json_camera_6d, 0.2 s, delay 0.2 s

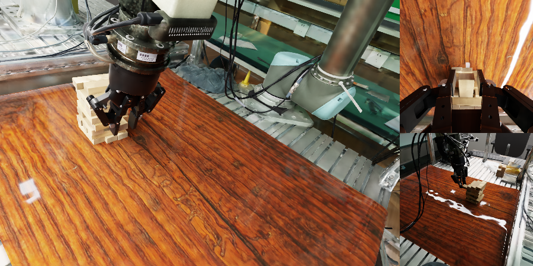R -150 -16 453, -38 60 70, -70 32 -64, 36. Camera 371, 21 -77 -60
{"arm": {"position": [-0.150, -0.016, 0.453], "rotation": [0.609, 0.734, -0.301, -0.697, 0.315, -0.644], "gripper": 0.036}}

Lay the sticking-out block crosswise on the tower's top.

{"arm": {"position": [-0.149, -0.016, 0.451], "rotation": [0.613, 0.728, -0.309, -0.697, 0.314, -0.644], "gripper": 0.036}}
